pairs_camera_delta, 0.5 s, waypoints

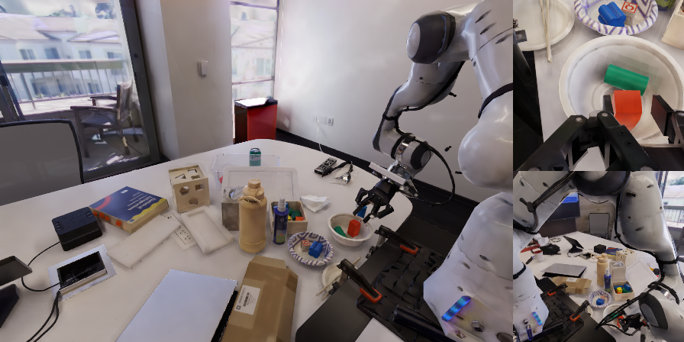R 379 165 909, -68 73 -1, -49 -45 75, 42. Camera 655, 2 -88 -47

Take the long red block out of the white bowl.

position x=-9 y=+21 z=+8 rotation rx=-0.5 ry=+0.7 rz=+0.0 grip=+1
